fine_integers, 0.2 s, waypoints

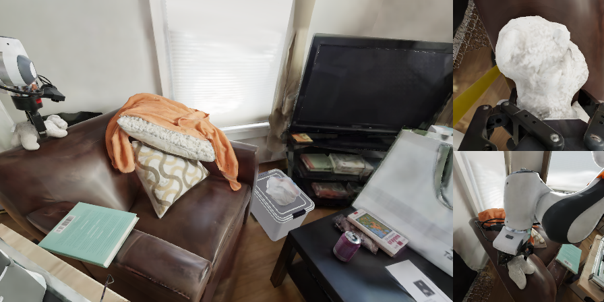R 382 531 378, -2 11 -99, -29 -95 -10, 89. Camera 36 -416 752, 80 30 -52, 38 -92 5
38169,53067,37833,-29976,4488,574,8920

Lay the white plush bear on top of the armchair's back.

38132,53153,38181,-29979,4451,586,8920
